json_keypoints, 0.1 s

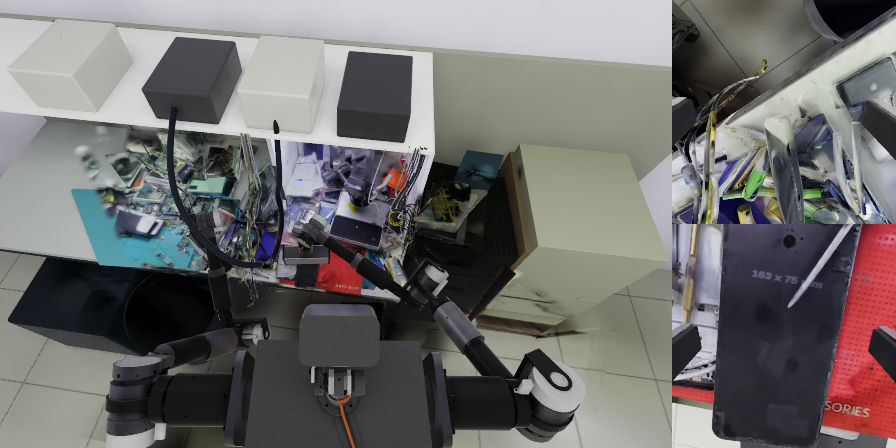R 497 112 56, 23 4 -97, 5 -100 -3, 82. L 464 423 76, -2 0 -100, 66 75 -1, 82. Camera -85 6 1244, 53 0 -84, 1 -100 0
{"right": {"points": [469.6, 107.2, 172.4, 494.9, 163.4, 57.5, 500.0, 61.6, 54.1]}, "left": {"points": [466.4, 422.5, 195.7, 497.6, 461.2, 75.2, 430.1, 384.9, 76.3]}}

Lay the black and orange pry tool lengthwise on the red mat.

{"right": {"points": [469.5, 84.7, 170.6, 484.6, 147.8, 57.5, 502.0, 47.5, 49.9]}, "left": {"points": [465.2, 421.0, 193.8, 496.3, 459.3, 73.1, 428.8, 383.1, 74.4]}}
